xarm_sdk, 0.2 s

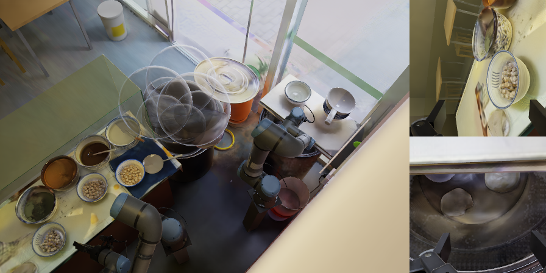R 311 -662 62, 5 -13 -99, -94 -34 0, 87. L 111 759 257, 70 62 -35, -14 -37 -92, 88. Camera -423 294 1993, 43 -19 -88, -40 -91 0
right.set_servo_cartesian([311.0, -661.6, 61.7, 179.9, -7.8, -69.9])
right.set_gripper_position(843)
left.set_servo_cartesian([111.1, 758.5, 257.3, -111.0, -9.8, -44.4])
left.set_gripper_position(850)

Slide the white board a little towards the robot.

right.set_servo_cartesian([317.5, -676.9, 44.1, 180.1, -6.1, -69.9])
right.set_gripper_position(849)
left.set_servo_cartesian([111.1, 758.6, 257.0, -110.9, -9.7, -44.4])
left.set_gripper_position(849)
